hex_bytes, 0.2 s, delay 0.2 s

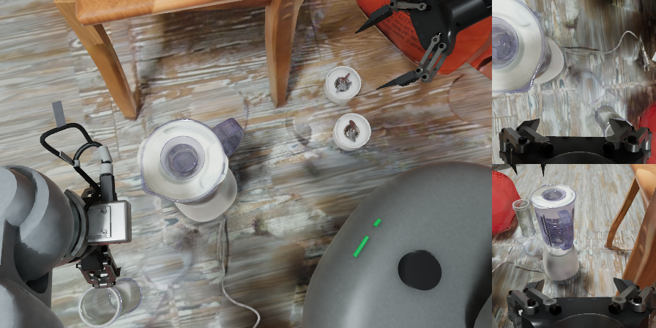R 190 617 286, -74 64 -22, -28 0 96, 96. L -193 648 18, 0 100 0, 10 0 -100, 95. Camera 1007, 0 98 19, 100 0 0

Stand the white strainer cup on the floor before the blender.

8008008008008008000006D89549A68027FA7B5000
